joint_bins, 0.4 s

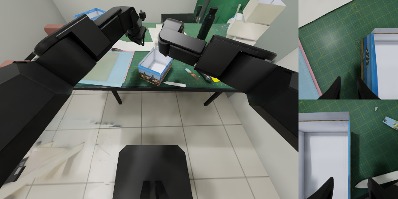R joints -68 10 75 -73 -42 -89 89, 684 -91 149, 39 -17 -91, -49 -87 -5, 44. L joints 72 -9 -57 39 61 -5 -67, 798 72 155, 35 -28 -89, -50 -86 8, 21. Torso joints 88. Base. Camera 216 26 474, 51 0 -86, 0 -100 0

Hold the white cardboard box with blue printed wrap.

129 127 128 128 128 128 128 111 128 128 126 128 130 128 129 56 128 128 128 128
